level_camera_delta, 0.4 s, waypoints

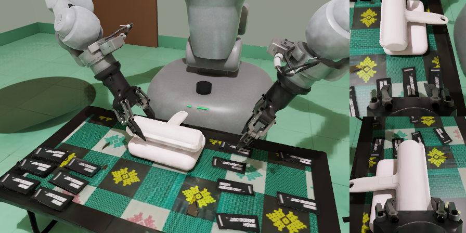R -66 405 556, 53 82 -21, -38 0 -92, 66. L 160 385 497, -39 91 16, 39 0 92, 64. Camera 490, 0 55 84, 100 0 0

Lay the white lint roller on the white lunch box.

R501503500500500500465 L500500500500500500501
